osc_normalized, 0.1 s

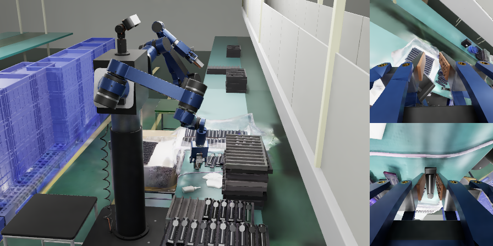R 298 53 28, -10 49 -87, -98 -19 1, 20. L 276 494 456, 76 -1 -65, 33 -86 40, 26. Camera 430 -1775 928, -10 93 -34, 99 11 0

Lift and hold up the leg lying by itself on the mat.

[0.009, 0.008, 0.025, 0.003, -0.009, 0.004, 1.00, 0.000, 0.000, 0.000, 0.000, 0.000, 0.000, 0.28]
